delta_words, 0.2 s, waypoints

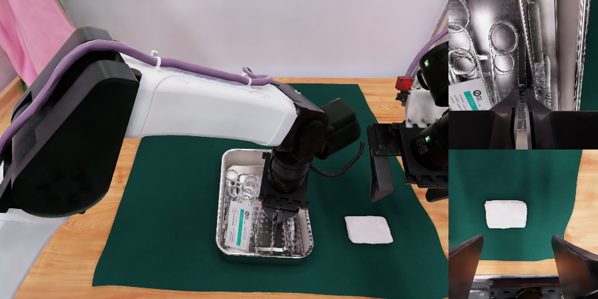R 280 386 287, 1 92 39, 100 0 -3, 84. L 91 473 305, 5 96 29, 97 2 -23, 8. Camera 494, -1 70 71, 100 1 0

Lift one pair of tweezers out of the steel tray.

R right 0 open 1 L right 3 up 58 away 2 tipright 1 close 8
